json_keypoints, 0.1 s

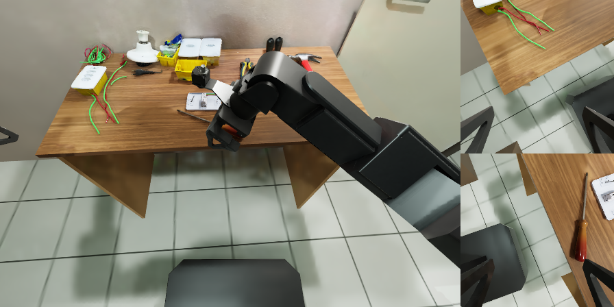R 505 39 171, 17 47 -87, 94 -33 0, 100. L 489 519 183, 46 -21 -86, -42 -91 0, 99. Base. Camera 215 22 525, 53 0 -85, 0 -100 0
{"right": {"points": [484.9, -17.3, 275.2, 448.4, 59.1, 171.3, 561.1, 19.2, 171.2]}, "left": {"points": [434.6, 544.9, 286.5, 464.2, 465.3, 182.9, 514.8, 573.3, 183.0]}, "base": [0.0, 0.0, 0.000]}

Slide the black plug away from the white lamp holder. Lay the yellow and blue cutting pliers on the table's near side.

{"right": {"points": [485.0, -17.4, 275.1, 448.4, 59.0, 171.3, 561.0, 19.2, 171.0]}, "left": {"points": [434.6, 544.9, 286.7, 464.3, 465.3, 183.1, 514.9, 573.4, 183.2]}, "base": [9.2, -4.1, 0.000]}
